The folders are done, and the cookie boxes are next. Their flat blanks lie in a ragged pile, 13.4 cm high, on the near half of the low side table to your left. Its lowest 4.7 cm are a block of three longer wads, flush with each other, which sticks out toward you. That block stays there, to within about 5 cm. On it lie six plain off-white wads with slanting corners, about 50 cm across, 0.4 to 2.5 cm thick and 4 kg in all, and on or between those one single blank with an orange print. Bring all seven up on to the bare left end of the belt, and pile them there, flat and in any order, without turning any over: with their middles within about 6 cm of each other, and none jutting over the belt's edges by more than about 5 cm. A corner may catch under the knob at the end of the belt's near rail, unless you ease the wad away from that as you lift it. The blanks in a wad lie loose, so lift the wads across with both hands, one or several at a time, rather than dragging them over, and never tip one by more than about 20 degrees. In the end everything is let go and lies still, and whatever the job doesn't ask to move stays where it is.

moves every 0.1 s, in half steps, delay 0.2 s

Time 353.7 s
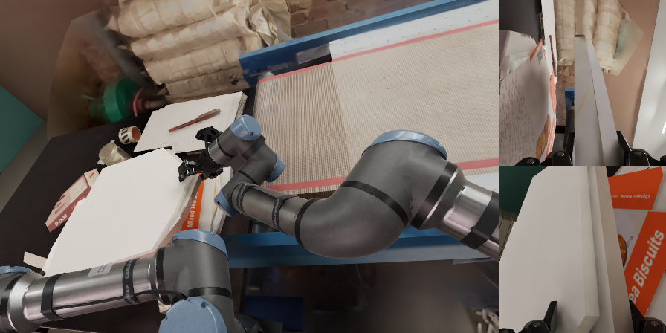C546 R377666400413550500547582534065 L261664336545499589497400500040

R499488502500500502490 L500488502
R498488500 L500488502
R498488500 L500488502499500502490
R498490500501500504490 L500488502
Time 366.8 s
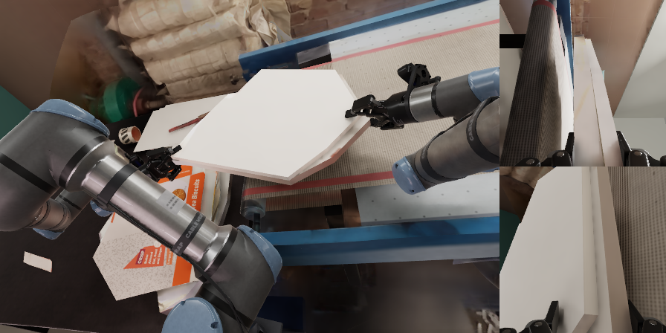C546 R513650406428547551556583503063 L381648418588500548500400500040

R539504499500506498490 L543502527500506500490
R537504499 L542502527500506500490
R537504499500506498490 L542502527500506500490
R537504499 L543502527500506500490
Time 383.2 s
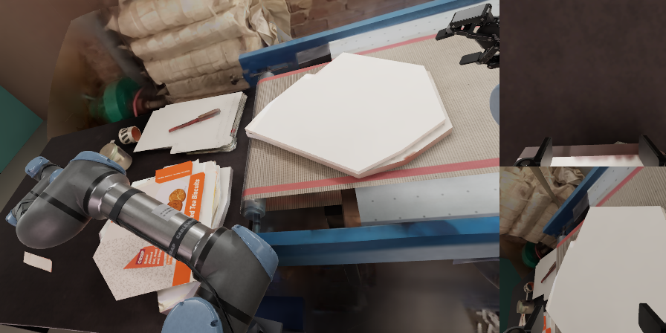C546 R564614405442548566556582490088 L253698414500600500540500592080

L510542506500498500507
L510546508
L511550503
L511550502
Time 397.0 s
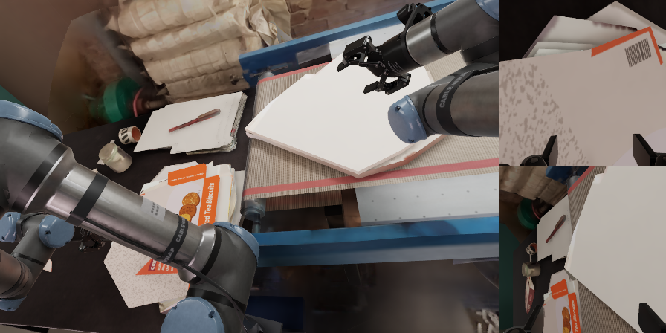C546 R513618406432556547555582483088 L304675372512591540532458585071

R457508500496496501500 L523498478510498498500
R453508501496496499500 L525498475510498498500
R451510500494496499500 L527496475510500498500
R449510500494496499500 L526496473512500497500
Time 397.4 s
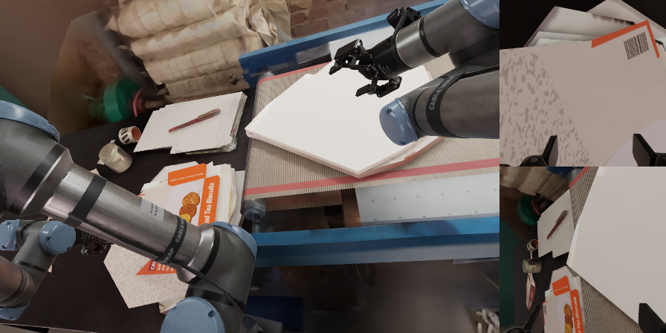C546 R508618406431556545555582483088 L307675369513589544531455584071

R449510500494496501500 L528496473512500497500
R449510500494494501500 L528496473512498497500
R461508501 L522498480510498498500
R461508501 L522498480510498498500
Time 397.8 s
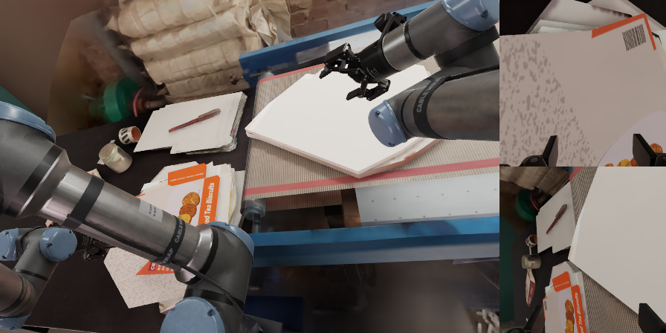C546 R502619406430557543555581482088 L310674366514587547530451581071

R459508500496496501500 L522498480510498498500
R457510500 L523498478510500498500
R452510499496496501500 L525498475510500498500
R451512500494496499500 L526498473511500495500
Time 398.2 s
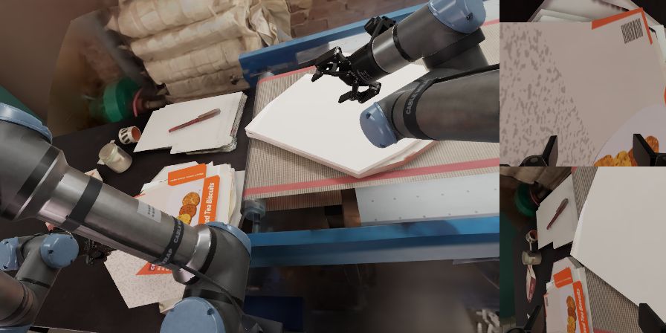C546 R497620406429558540555581482088 L313674364515585551529447580071

R451512500494496499500 L528498473511498495500
R449512500494496499500 L528498473511498495500
R449512500494496501500 L528498473512498497500
R449512500494496501500 L529498475512498497500
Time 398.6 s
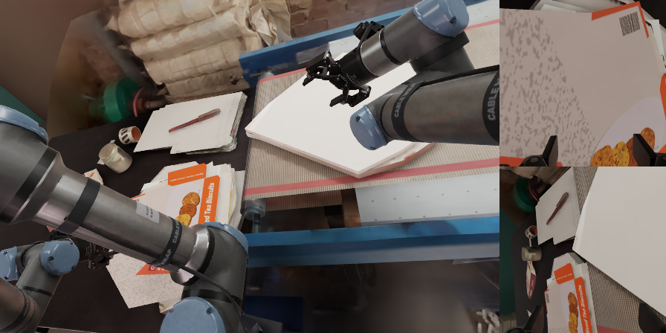C546 R492621406428558538556581481088 L316674360516582555528443577071

R449512500494494501500 L531500474512500497500
R449512500494494501500 L531500474512500497500
R448512498494494501500 L530500472511500495500
R450512498496496501500 L528500473511498495500
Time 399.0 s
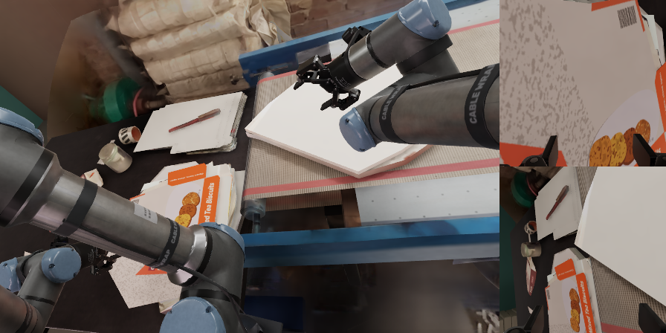C546 R486622406427559536556581480088 L320674357516579559527439575071

R450512498496496501500 L528498473511498495500
R450512498496496501500 L528498473512498497500
R451514500494496499500 L528498473512498497500
R461512499 L522500480510500498500
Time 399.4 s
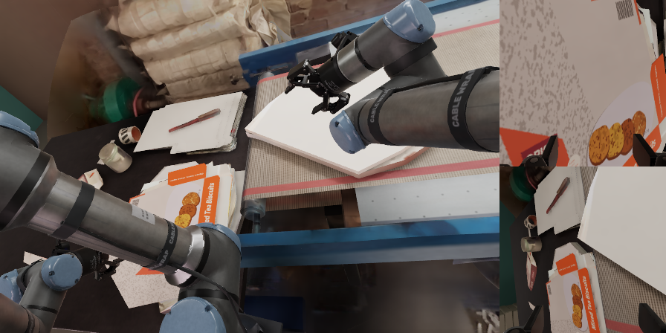C546 R480623406426559533556581480088 L324674354518576562526435572071

R461512499496496499500 L522500480510500498500
R461512499496496501500 L524500480510500498500
R457512500496496501500 L525500477509498496500
R452514499494496501500 L527500475509498496500
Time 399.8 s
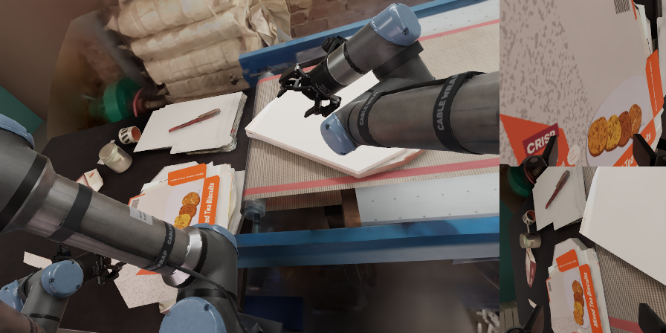C546 R475624405426560531556580479088 L327674351518573566525432569071

R451514500494496501500 L529500475509498496500
R450514498494496501500 L529500475512498497500
R450514498494494501500 L529500475512500497500
R450514498494494501500 L528502473512500497500
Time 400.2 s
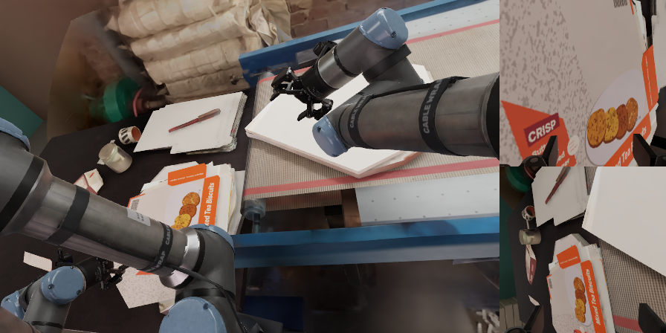C546 R470625405425560528556580478088 L330674348519570569523429566071

R450514498494494499500 L528502473512500497500
R450516498494496499500 L528502473512498497500
R450516498496496499500 L528502473511498495500
R450516498496496501500 L531502474511498495500
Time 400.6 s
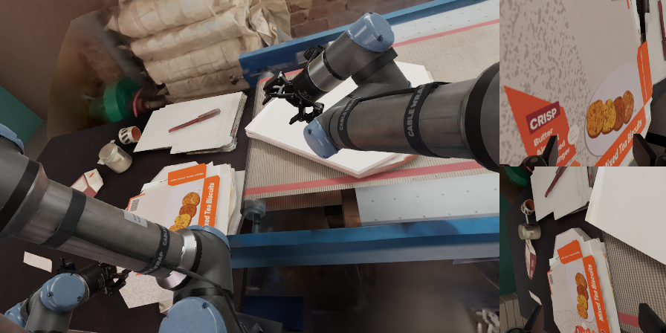C546 R464627405424560525556580478088 L333674345520567572522425563071

R450516498496496501500 L531502474511498495500
R451516500494496501500 L531502474512498497500
R448516498494496501500 L529502475512498497500
R448516498494494501500 L528502473512498497500
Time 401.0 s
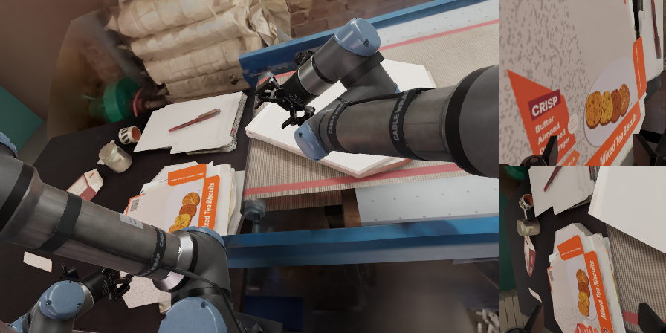C546 R458628405424561523556579477088 L337674342520563575520422559071

R450518498494494501500 L528502473512500497500
R450518498494494501500 L528504473512500497500
R450518498494496499500 L529504475511500495500
R450518498494496499500 L531504474511498495500
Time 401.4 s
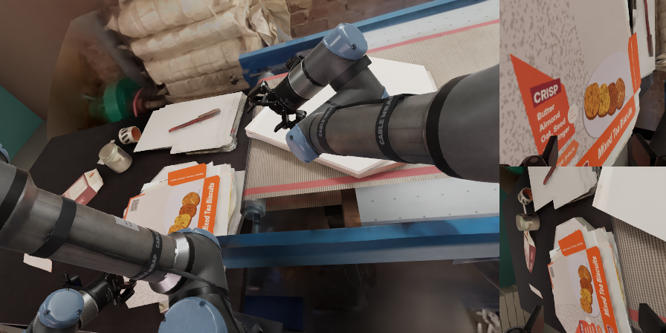C546 R452630405423561520556579477088 L341674338520559578519419556071

R450518498494496499500 L531506474511498495500
R450520498494496501500 L531506474511498495500
R450520498494496501500 L531506474511498495500
R450520498494494501500 L531506474511500495500
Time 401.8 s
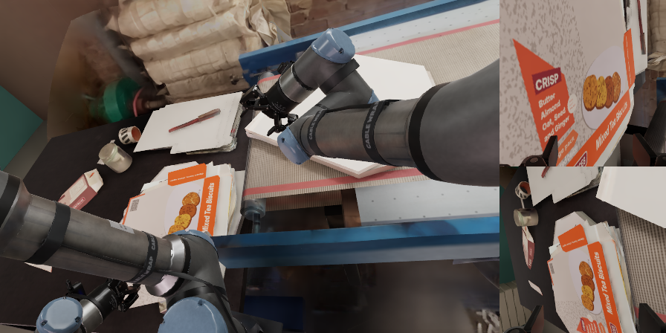C546 R447632405423561518557579476088 L344675335521555581517416552071

R452520497496494501500 L531506474512500497500
R452520497496494501500 L531508474512500497500
R452520497496496501500 L531508474512500497500
R452520497494496499500 L531508474511498495500
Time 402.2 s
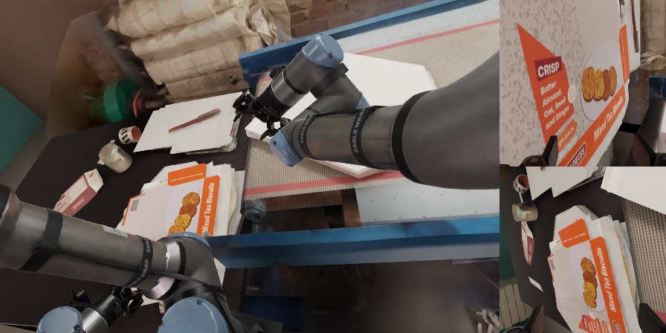C546 R441634404422561515557578475088 L348675332521551584516414548071

R452522497494496499500 L531508474511498495500
R452522497494496499500 L531508474513498495500
R452522497494496501500 L531510474513498495500
R452522497494496501500 L531510476513500495500
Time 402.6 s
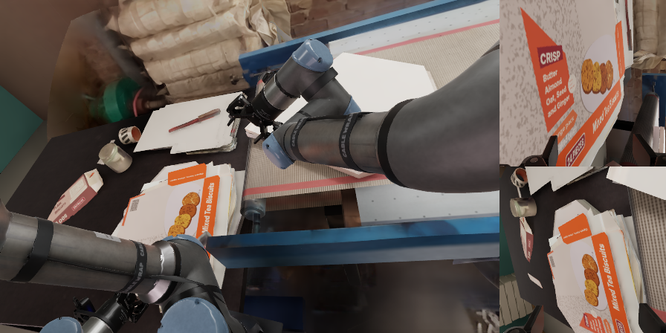C546 R435636404422561512557578475088 L351676329522546586515411544071

R452522497494494501500 L529510476512500497500
R452524497494494501500 L529512476512500497500
R452524497494494501500 L529512476512498497500
R452524497494496501500 L529514476511498495500
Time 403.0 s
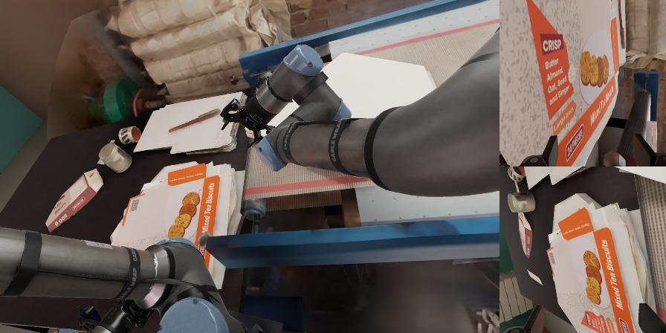C546 R430638404421561509557578474088 L355677326522541588513409539071

R452524497494496499500 L531514476511498495500
R452524497494496499500 L531514476511498495500
R454526497494496499500 L531514476511500495500
R454526497496496501500 L530514478512500497500
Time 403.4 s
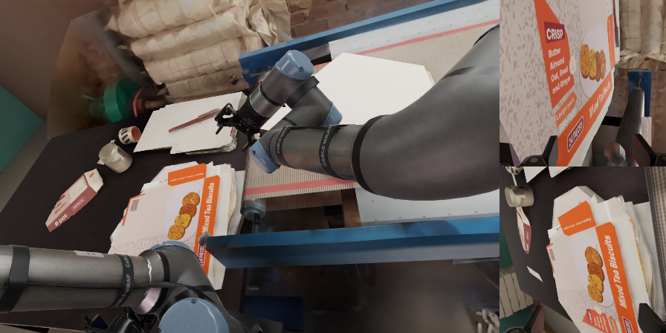C546 R424640404421561507557577473088 L358679323522537590511407535071

R454526497496494501500 L530516478512500497500
R454528497496494501500 L528518481512500497500
R454528497494494501500 L528520481511498495500
R456530496494496501500 L528520481511498495500
